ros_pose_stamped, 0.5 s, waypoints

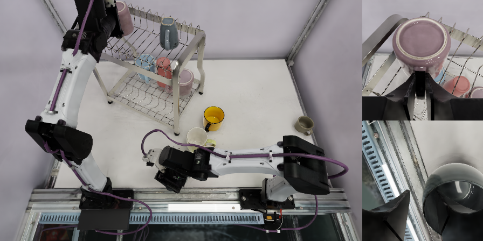R 50 59 69, -1 56 -83, 92 -31 -23, 40. L 518 239 409, 96 3 -27, 2 -100 -1, 14. Camera -126 2 848, 50 2 -87, 0 -100 -2
right_pose: {position: {x: 0.0500, y: 0.0595, z: 0.0695}, orientation: {x: -0.795, y: -0.530, z: -0.160, w: 0.248}}
right_gripper: {position: 0.0400}
left_pose: {position: {x: 0.5176, y: 0.2390, z: 0.4093}, orientation: {x: -0.796, y: -0.006, z: -0.605, w: 0.013}}
left_gripper: {position: 0.0135}

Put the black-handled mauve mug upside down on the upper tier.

right_gripper: {position: 0.0000}
left_pose: {position: {x: 0.5165, y: 0.2391, z: 0.4095}, orientation: {x: -0.797, y: -0.005, z: -0.604, w: 0.013}}
left_gripper: {position: 0.0369}
